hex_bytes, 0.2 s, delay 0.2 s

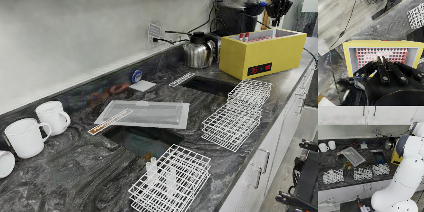R 507 191 1023, 2 100 0, -93 2 -36, 12. Camera 414, -3 49 87, 100 7 0

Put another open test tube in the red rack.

80380180F800800800FFF
